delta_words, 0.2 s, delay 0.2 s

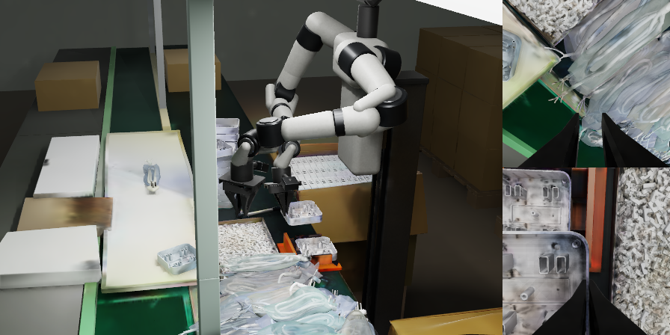R 101 825 1672, 9 94 -34, -98 1 -22, 2. L -23 702 1433, 0 100 0, 88 0 -48, 19. Camera 944, 0 38 93, 100 0 0

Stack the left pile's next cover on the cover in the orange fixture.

R right 16 down 16 near 19 cw 1 tipleft 1 close 2 L right 0 open 1
